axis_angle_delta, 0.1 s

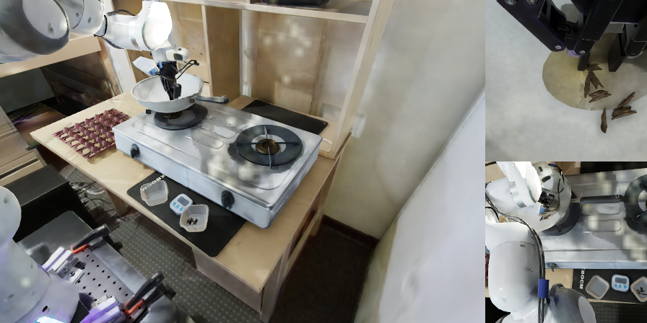R 682 298 158, -2 -1 -100, -27 -96 1, 27. Camera 101 -466 624, 61 44 -65, 58 -81 -1

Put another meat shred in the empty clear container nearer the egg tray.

position: 0.5 0.3 -0.7; rotation: 0.50 -0.73 -0.47 0.9; gripper: 2.3
